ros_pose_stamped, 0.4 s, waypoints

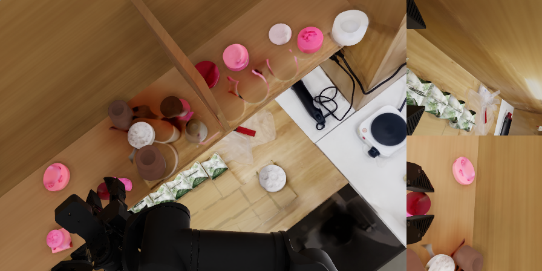R 359 253 512, 47 61 -64, 78 -63 -3, 36. L 375 333 129, 78 -24 -57, -29 -96 0, 108. Camera 319 -164 1309, 22 24 -94, 16 -96 -21
right_pose: {position: {x: 0.3593, y: 0.2532, z: 0.5123}, orientation: {x: -0.821, y: -0.385, z: -0.376, w: 0.192}}
right_gripper: {position: 0.0359}
left_pose: {position: {x: 0.3746, y: 0.3328, z: 0.1288}, orientation: {x: 0.878, y: -0.129, z: 0.456, w: 0.069}}
left_gripper: {position: 0.1078}

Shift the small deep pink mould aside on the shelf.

right_pose: {position: {x: 0.3218, y: 0.2753, z: 0.5043}, orientation: {x: -0.821, y: -0.388, z: -0.375, w: 0.188}}
right_gripper: {position: 0.0228}
